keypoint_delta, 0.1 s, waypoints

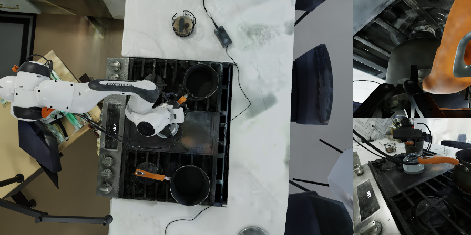R 25 1302 139, 42 81 41, -69 -1 72, 42. Camera 1469, 0 100 4, 100 0 0

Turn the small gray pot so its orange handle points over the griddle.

R494494495511501485485501511
